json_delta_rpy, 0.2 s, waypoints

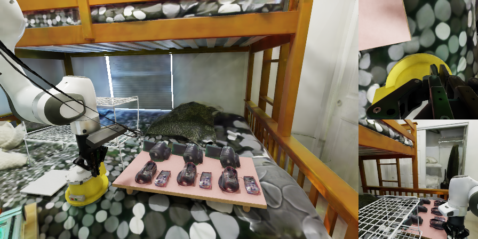R 304 171 135, 1 3 -100, -88 -47 -2, 8. Camera 217 -471 509, 57 77 -30, 80 -60 -2

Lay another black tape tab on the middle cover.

{"arm": {"position": {"x": 12.1, "y": -9.9, "z": 25.9}, "rotation": {"roll": 0.0, "pitch": 0.1, "yaw": 0.0}, "grip": 0.00}}
